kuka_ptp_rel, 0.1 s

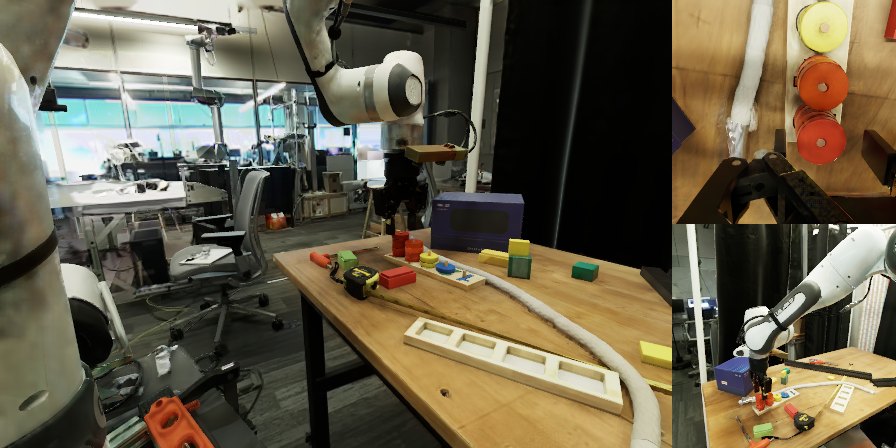R joints 3 24 11 -107 -5 131 -67, 619 144 73, 1 -1 -100, -99 11 -1, 56. Camera 63 -302 246, 62 75 -22, 76 -65 -3

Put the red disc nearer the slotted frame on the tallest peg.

PTP_REL {A1 -0.05, A2 -1.05, A3 0.08, A4 0.65, A5 0.29, A6 -1.68, A7 -0.18}
GRIP(55.9)
